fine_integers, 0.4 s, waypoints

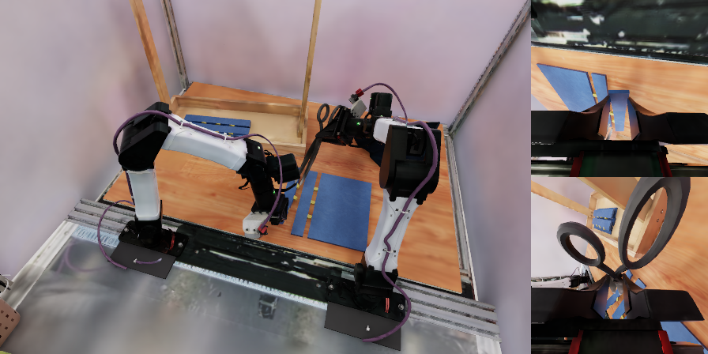R 430 -103 137, 33 86 -40, 39 -51 -77, 25. L 148 -33 47, -18 -29 -94, -2 95 -30, 35. Camera -325 -133 810, 61 18 -77, 28 -96 0
42985,-10254,13729,-20255,-2184,-6025,2523,14759,-3279,4726,-134,-29279,4459,3550

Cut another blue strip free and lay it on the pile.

42608,-10002,12751,-20450,-2049,-6116,0,14759,-3279,4726,-133,-29278,4452,2004
